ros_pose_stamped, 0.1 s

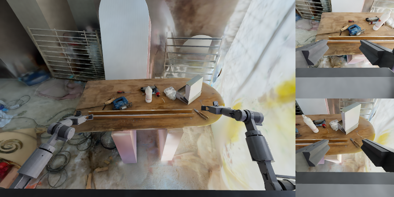R 739 -453 416, 73 -1 -68, 0 -100 2, 74. L 693 474 366, 74 0 -67, 1 -100 1, 74. Base. Camera 105 -1 1161, 70 1 -72, 1 -100 0
right_pose: {position: {x: 0.7386, y: -0.4529, z: 0.4155}, orientation: {x: 0.916, y: 0.004, z: 0.401, w: 0.007}}
right_gripper: {position: 0.0742}
left_pose: {position: {x: 0.6925, y: 0.4742, z: 0.3662}, orientation: {x: 0.915, y: 0.007, z: 0.404, w: 0.003}}
left_gripper: {position: 0.0742}
base: {forward: 0.0000, left: 0.0000, turn_left: 0.000}

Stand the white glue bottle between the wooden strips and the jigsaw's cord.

right_pose: {position: {x: 0.7386, y: -0.4529, z: 0.4157}, orientation: {x: 0.916, y: 0.004, z: 0.401, w: 0.007}}
left_pose: {position: {x: 0.6928, y: 0.4741, z: 0.3664}, orientation: {x: 0.915, y: 0.008, z: 0.404, w: 0.002}}
base: {forward: 0.0098, left: -0.0020, turn_left: -0.005}
